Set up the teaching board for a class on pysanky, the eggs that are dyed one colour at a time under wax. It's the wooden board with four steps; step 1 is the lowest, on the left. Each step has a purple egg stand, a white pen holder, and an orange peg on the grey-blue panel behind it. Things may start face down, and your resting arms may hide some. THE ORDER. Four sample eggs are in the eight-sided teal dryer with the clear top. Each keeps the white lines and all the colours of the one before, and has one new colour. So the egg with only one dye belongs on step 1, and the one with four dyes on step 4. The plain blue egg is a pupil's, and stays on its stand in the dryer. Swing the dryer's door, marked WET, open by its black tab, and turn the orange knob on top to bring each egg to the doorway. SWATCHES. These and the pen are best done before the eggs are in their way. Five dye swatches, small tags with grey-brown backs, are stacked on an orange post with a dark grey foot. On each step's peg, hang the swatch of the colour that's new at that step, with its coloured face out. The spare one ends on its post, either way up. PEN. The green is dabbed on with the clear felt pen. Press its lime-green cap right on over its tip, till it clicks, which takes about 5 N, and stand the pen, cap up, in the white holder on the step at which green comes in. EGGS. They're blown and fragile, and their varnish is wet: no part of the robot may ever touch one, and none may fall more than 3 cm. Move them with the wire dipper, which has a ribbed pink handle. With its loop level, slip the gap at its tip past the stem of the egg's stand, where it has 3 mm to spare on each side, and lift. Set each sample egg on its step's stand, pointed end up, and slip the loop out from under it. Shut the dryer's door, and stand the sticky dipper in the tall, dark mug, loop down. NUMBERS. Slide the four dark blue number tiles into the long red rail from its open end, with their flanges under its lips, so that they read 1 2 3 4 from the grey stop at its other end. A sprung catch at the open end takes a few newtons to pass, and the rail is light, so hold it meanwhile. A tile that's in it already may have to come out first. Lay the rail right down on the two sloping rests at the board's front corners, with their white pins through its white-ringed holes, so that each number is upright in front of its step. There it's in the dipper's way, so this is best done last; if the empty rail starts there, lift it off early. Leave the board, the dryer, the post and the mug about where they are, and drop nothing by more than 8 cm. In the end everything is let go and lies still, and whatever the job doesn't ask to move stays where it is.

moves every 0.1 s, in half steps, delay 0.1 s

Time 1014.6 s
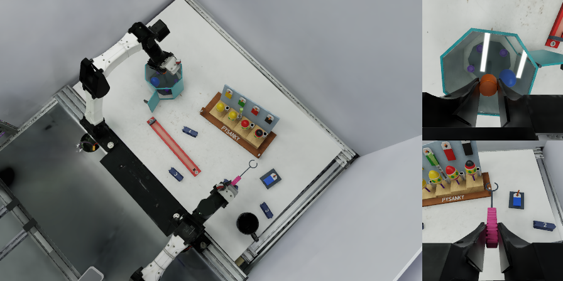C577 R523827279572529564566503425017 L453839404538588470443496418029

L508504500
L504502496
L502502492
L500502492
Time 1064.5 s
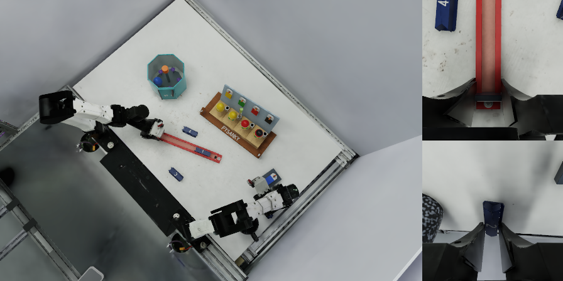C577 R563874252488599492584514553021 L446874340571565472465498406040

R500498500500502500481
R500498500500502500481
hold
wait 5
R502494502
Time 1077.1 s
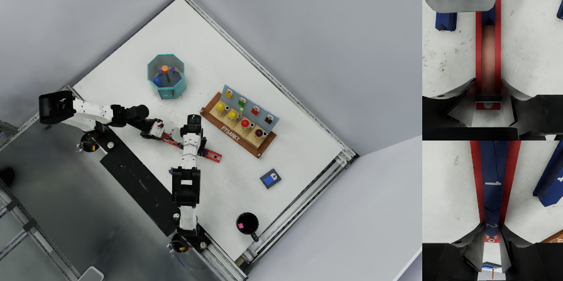C577 R491873320495600498535504594020 L446874340571565473465498406040

R518494491496504496490
R518494491498502496490
R516494493
R512494493
R512494493
R510494493
R508496494
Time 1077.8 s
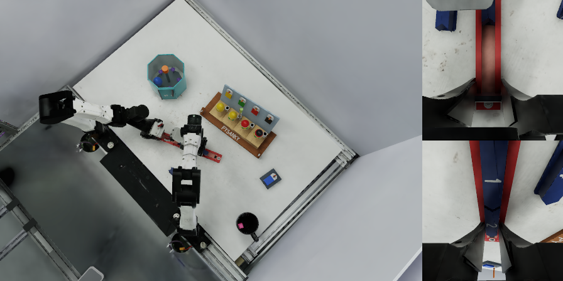C577 R492873320496600497536504593020 L446874340571565472465499406040

R504496496
R502496498
R500496498
R500496498
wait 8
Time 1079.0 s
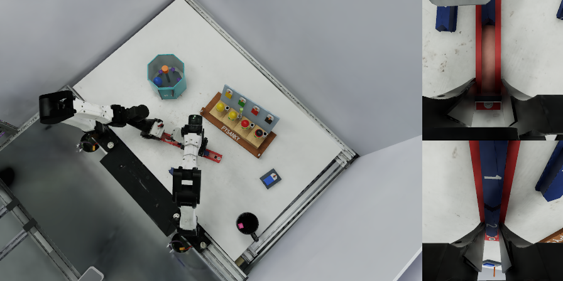C577 R492873319497600497536504593020 L446874340571565472465499406040

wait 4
R498502500
R498502502
hold
R498504502
R500504502
R500504502500500500516
R500504502500500500516
R498504502500500500515
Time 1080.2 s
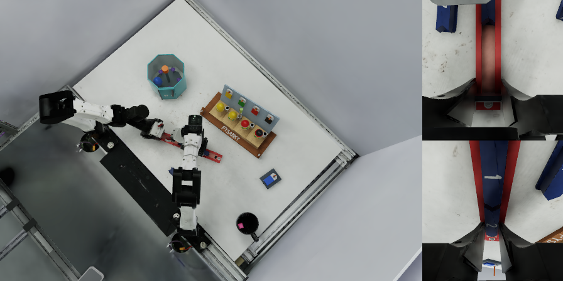C577 R492872319497600497536504593027 L446874340571565472465499406040

R500504506
R500504508
R500504508
R500504508
R502500506
R506496504
R512486499
R516476495502502500500
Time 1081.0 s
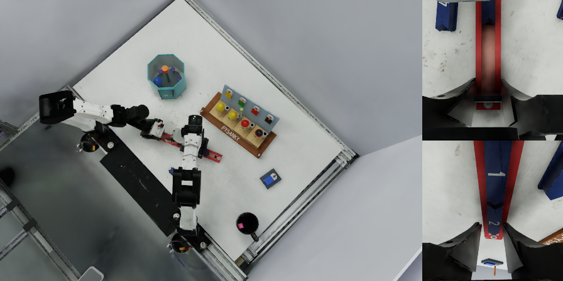C577 R492872319497600496536505593034 L446874340571565473465498406040

R511464483504506502500
R500452470504510502500
R476448453506514506500
R455450436506520508500
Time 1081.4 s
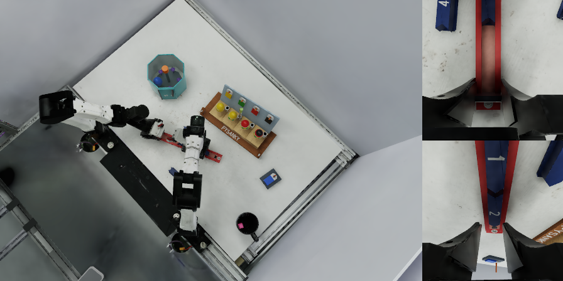C577 R494868317497600499538502593034 L446874340571565473465498406040

R457470446502520508500
R441478449503522510513
R426488454503524512513
R413492443505526514509
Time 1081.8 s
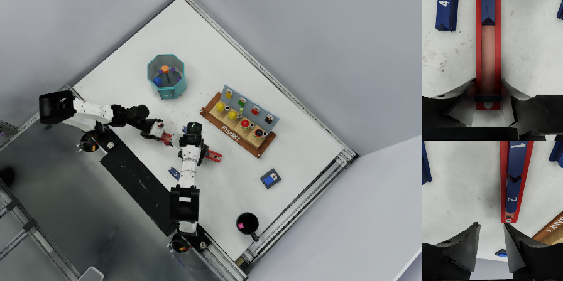C577 R492862310497600502544499590038 L446874340571565473465498406040

R406486449509530514508
R408488455513532515507
R414492462511532515505
R437500477507526512500
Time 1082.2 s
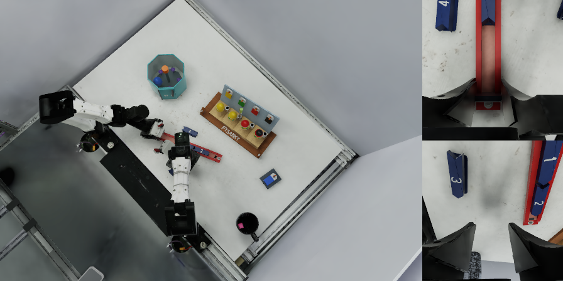C577 R479860299494600506553498585054 L446874340571565473465498406040

R445504485505522512500
R451510487505520512500
R449512483505518510500
R451508485505516510500
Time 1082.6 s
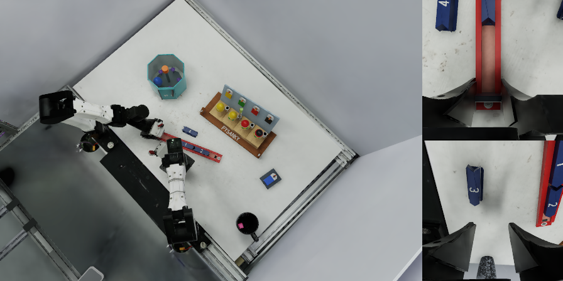C577 R472860295493599509560498580054 L446874340571565473465498406040

R462502496505514510500
R468506500505512510500
R470510498504510508500
R468512496504508508500
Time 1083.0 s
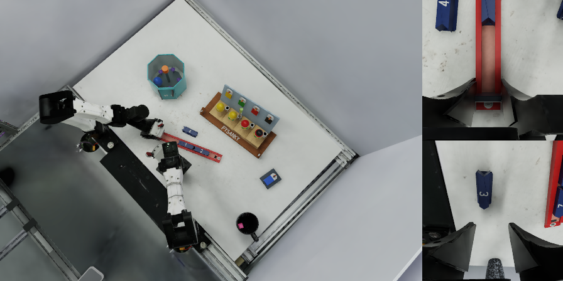C577 R469861293492599510564497577054 L446874340571565473465498406040

R466512498504508508500
R472512503504506508500
R476514505504506508500
R480512507504504506500
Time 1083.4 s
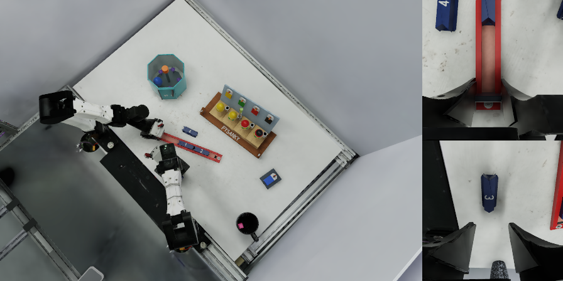C577 R467862292492599511565497576054 L446874340571565473465498406040

R480510505504504506500
R482506505502502506500
R484506505502502506500
R484504505502502506500
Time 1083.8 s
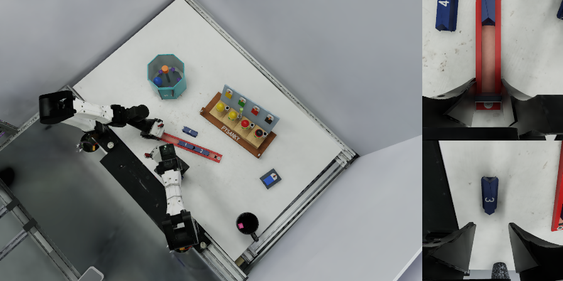C577 R466863292491599511566497575054 L446874340571565473465498406040

R484504505502502506500
R486504503502502506500
R488504501
R494504500
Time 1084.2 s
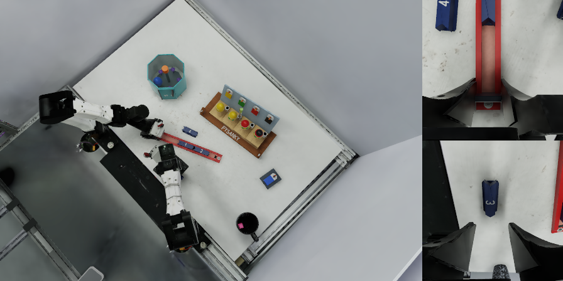C577 R465863292490599513566497575054 L446874340571565473465498406040

hold
hold
hold
hold
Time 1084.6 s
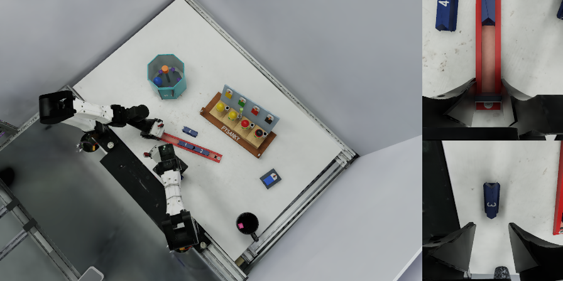C577 R464863292488598513567498574054 L446874340571565473465498406040

R500504500
R500508500
R498518502
R498526502
R496534504
R496536506
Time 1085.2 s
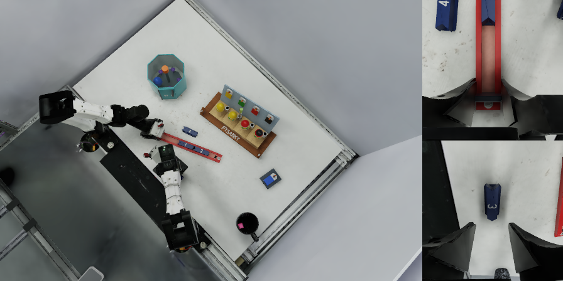C577 R464865292488598513567498574054 L446874340571565473465498406040

R495534510
R497524510
R497520510
R498520508
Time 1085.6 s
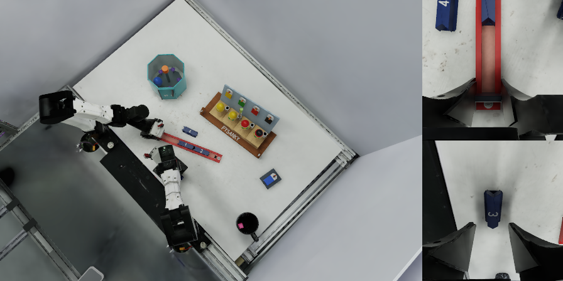C577 R464870292488599512567499575054 L446874340571565473465498406040

R498522506
R500522504
R500518504
R500516504
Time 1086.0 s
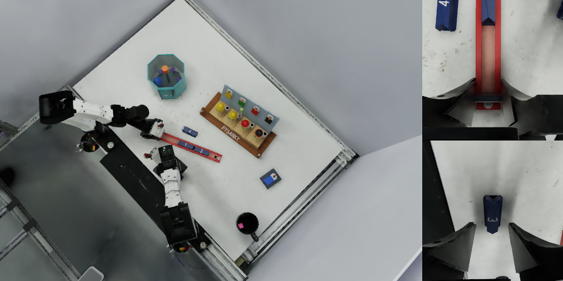C577 R463872293488598513567498575054 L446874340571565473465498406040

R500512504
R502510502
R502508500
R502506500
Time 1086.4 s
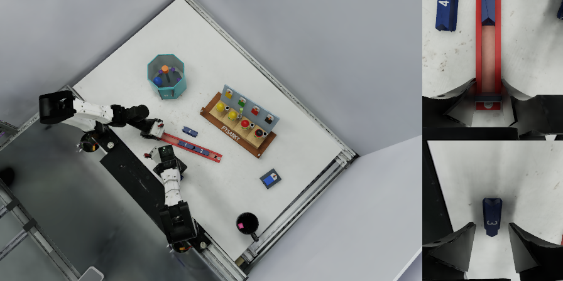C577 R463873294488598513567498575054 L446874340571565473465498406040

R502506498
R502506500
R502506500
R502504500
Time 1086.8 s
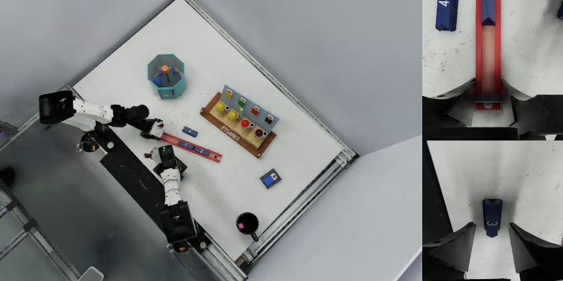C577 R463874293488598513567499575054 L446874340571565473465498406040

hold
hold
hold
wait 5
R502498502500500498460
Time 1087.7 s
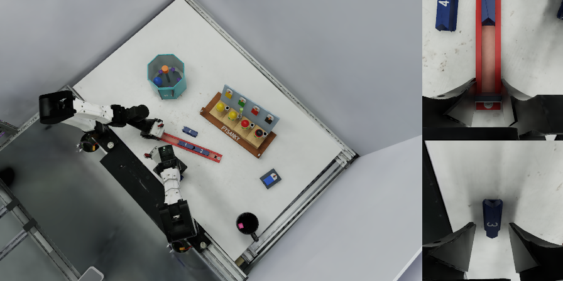C577 R463874293488599512567499574054 L446874340571565473465498406040

R502498502500500500460
R500498502500500500460
R500498500500500500481
R500498500500500500482
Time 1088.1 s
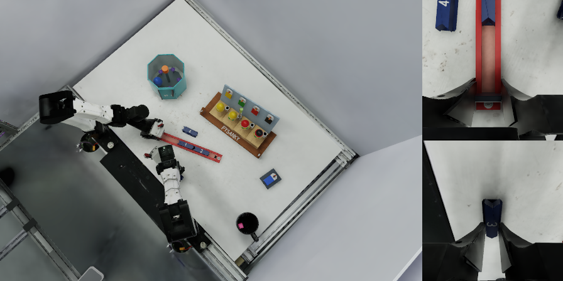C577 R463874293489599512567498574019 L446874340571565473465498406040

R500498500500500500482
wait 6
R500494502
R500490502
R504480504
R510468505
R527458511502496500490
R545450516502492500490
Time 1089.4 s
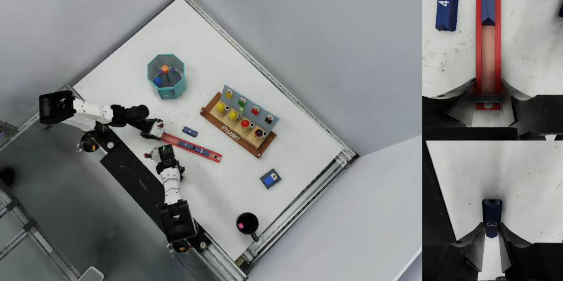C577 R463873293489599511567499575019 L446874340571565473465498406040

R569450520502486500490
R583454518502482500490
R571464512502480500490
R571470512502476502490
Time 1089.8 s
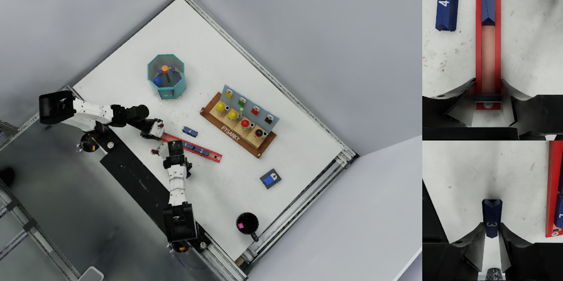C577 R474868296491599511566497575019 L446874340571565473465498406040

R571474514502472504490
R583476520502472504490
R565484515502476504490
R561492513498474504490
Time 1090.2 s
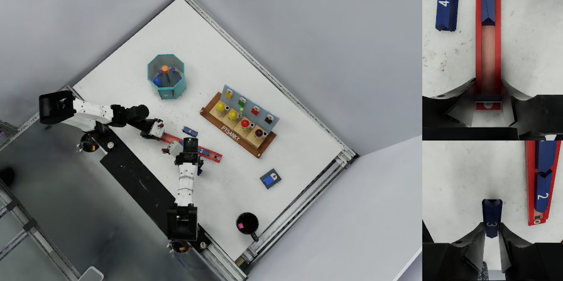C577 R486864299491599512561496579019 L446874340571565473465498406040

R564494511496472506490
R577490518498474506490
R567492513498478506490
R564494511498476504490
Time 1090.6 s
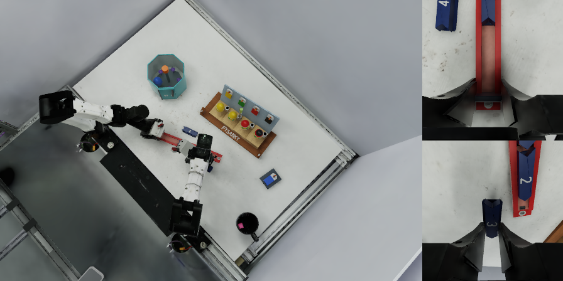C577 R498863302491599511555496584019 L446874340571565473465498406040

R564494511498474506490
R575494516498474506490
R558496509500480506490
R550502507498480506490
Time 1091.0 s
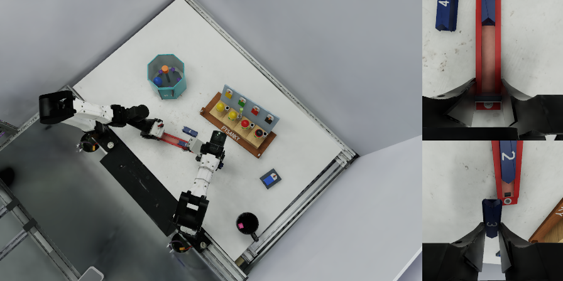C577 R509862305491599510548496587019 L446874340571565473465498406040

R538506504498478506490
R544508510498480506490
R534508506500486506490
R528510503498488506490
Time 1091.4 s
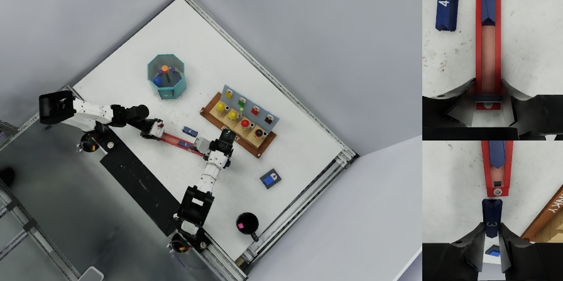C577 R516863307491599508542496590019 L446874340571565473465498406040

R518510503500488506490
R520512505500490506490
R518512501500492506490
R512514505500494506490
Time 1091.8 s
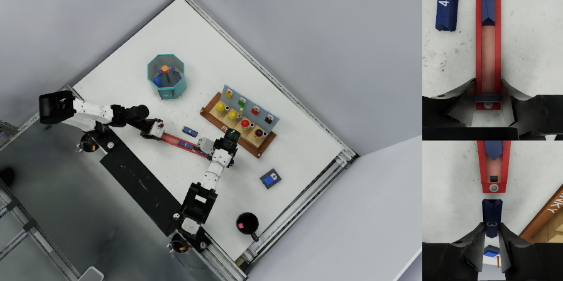C577 R520865307490599507539498592019 L446874340571565473465499406040

R506514506502494504490
R502518506502494504490
R502514506504496504490
R500516504502496504490
